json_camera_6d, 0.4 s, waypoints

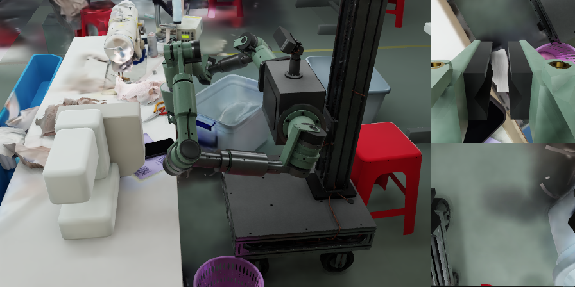R -130 -153 2241, 2 84 54, -12 -54 84, 75. L -111 -46 1548, 8 65 75, 92 24 -31, 10. Camera 892, 0 -83 -56
{"right": {"position": [-0.130, -0.153, 2.241], "rotation": [-0.993, 0.080, -0.092, -0.121, -0.536, 0.836], "gripper": 0.075}, "left": {"position": [-0.111, -0.046, 1.548], "rotation": [0.382, -0.719, 0.580, 0.921, 0.242, -0.306], "gripper": 0.010}}

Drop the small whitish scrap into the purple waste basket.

{"right": {"position": [-0.130, -0.153, 2.241], "rotation": [-0.993, 0.079, -0.092, -0.120, -0.535, 0.836], "gripper": 0.075}, "left": {"position": [0.011, 0.034, 1.492], "rotation": [0.576, -0.731, 0.367, 0.815, 0.476, -0.331], "gripper": 0.000}}
